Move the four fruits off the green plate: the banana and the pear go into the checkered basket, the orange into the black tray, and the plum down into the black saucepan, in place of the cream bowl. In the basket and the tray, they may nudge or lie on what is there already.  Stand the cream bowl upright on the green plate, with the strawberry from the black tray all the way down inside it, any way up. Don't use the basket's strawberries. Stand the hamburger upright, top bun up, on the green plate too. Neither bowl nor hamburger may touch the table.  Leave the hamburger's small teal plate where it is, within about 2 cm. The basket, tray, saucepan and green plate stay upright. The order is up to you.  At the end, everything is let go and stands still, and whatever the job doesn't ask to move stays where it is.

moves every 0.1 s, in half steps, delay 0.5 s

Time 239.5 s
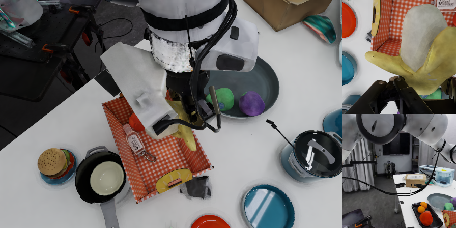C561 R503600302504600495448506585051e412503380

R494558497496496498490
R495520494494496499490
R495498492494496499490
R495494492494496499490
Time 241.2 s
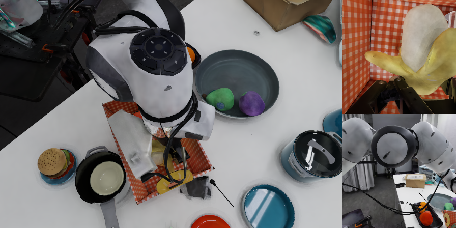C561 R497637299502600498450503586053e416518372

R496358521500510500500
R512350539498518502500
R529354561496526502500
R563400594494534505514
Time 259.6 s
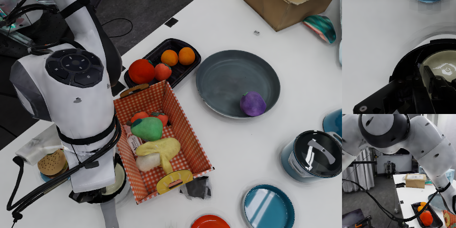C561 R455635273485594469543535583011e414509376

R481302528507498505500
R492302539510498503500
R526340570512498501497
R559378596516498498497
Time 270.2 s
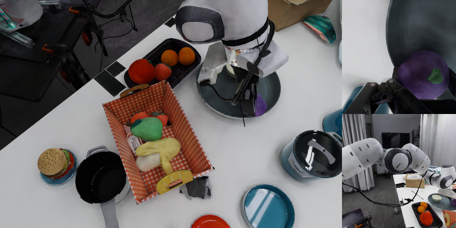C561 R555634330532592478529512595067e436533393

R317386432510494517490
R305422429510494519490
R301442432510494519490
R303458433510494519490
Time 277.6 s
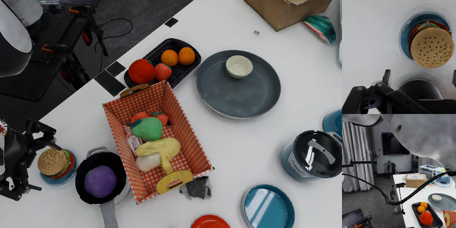C561 R427625285513599497525499597088e388490376

R494488519
R493492513
R497496506
hold
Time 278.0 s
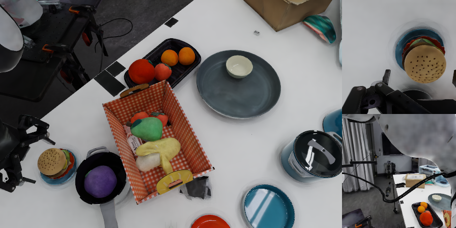C561 R424626289515599497525499597088e385488377

hold
R502504496
R502504496
R502504496
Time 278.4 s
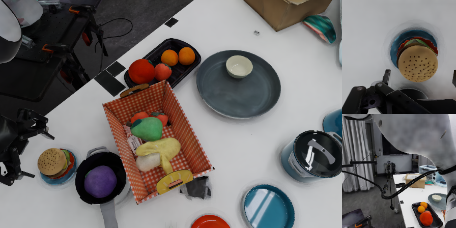C561 R423624291515599497525499597088e385486379

R502504496
R502504496
R502504496
R502504496
R502504496
R502504496
R502504496
R502502496
R502500496
R501500494
R502500496
hold
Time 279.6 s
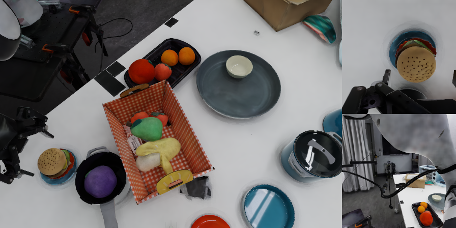C561 R423624292515599497525499597088e385485380

hold
hold
hold
R504524496
R509550489
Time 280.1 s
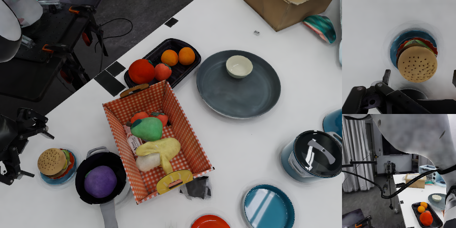C561 R423624291515599496525500597088e385486379

R509568493
R510576499
R510556501
R508530501
R508508497
R508496497
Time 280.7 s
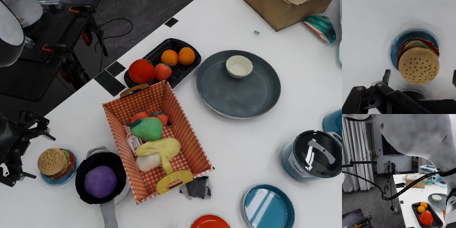C561 R423626291515599497525499597088e385487378

R506494497
R506496499
R504498502498500500460
R502498502498500500460
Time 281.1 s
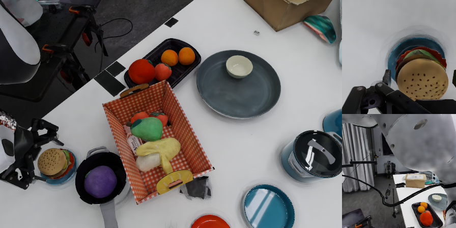C561 R424636291515599497525499597088e387492373

R500500504500500500460
R498502504500500500460
R499502506500500500460
R499502506500500500460
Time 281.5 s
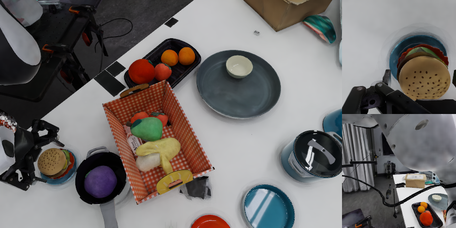C561 R424636291515599497525499597087e387492373

R497502506500500500460
R496502504
R496502504
R496502504
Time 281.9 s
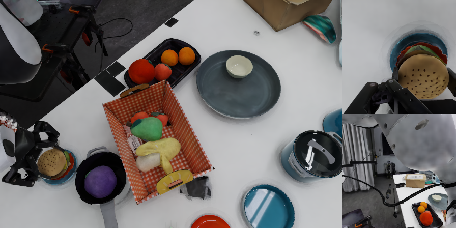C561 R425635290515599496525500597067e388492373

R496502504
R496502504
R495478511
R494452515
R494406515
R495364513
R512330521
R525314529
R562334549503504506490
R592360566503504508490
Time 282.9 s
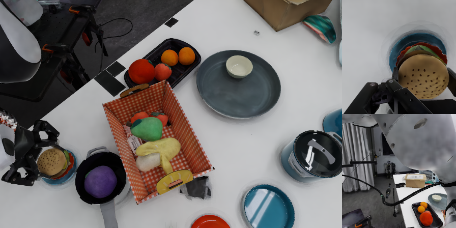C561 R425634291515599496525500597067e387491375

R623408575503504508490
R639442575505504508490
R649474570505504508490
R652492562503506510490
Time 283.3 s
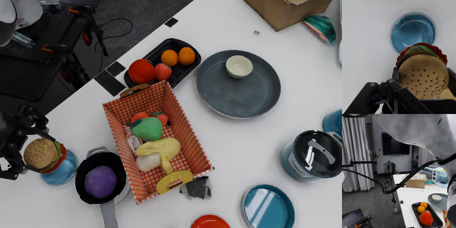C561 R429613291518598495524501597067e384483384

R655504553503506510490
R658514547501506508490
R662522544501506508490
R661524540501506508490
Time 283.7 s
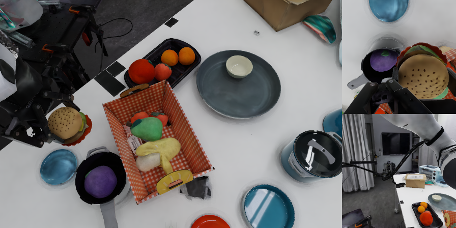C561 R450599302519598495523500597067e386477393

R665524540499506508490
R667524538499506508490
R669524540499506508490
R669524540499506508490
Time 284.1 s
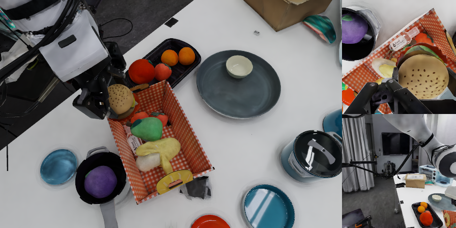C561 R475599314518598496524499597067e394480395

R671532535499506508490
R671540533499506508490
R668562528497506508490
R666580524497506508490
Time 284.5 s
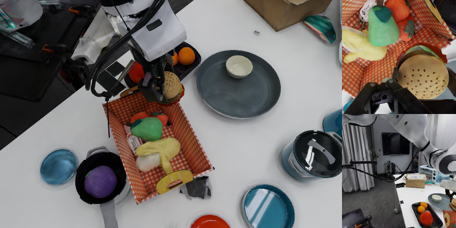C561 R499603325519598497524499597067e405486394

R634602511495506509490
R605618500495506509490
R563610485493506509490
R531594474493506509490
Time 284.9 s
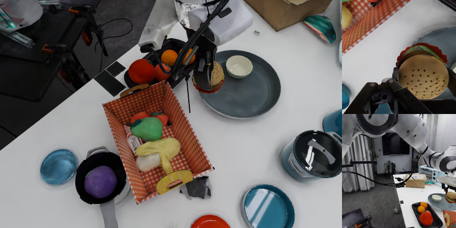C561 R524607335519598498524497597067e418498393

R511568471493506507490
R499548474493506507490
R499524476491506505490
R499510476491506505490
